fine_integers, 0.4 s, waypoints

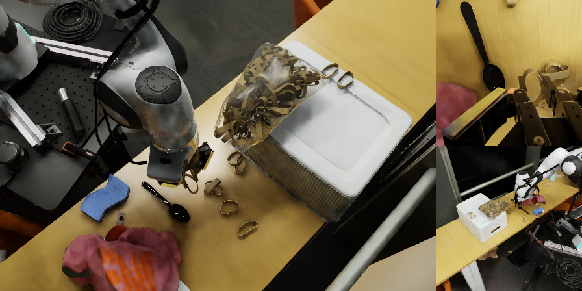R 613 -67 88, 10 -1 -100, 45 89 4, 25. Camera 821 -320 900, -21 40 -89, 87 49 1
61345,-6702,8793,7135,29616,263,2511

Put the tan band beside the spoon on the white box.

55556,-3889,26155,-981,30126,277,2
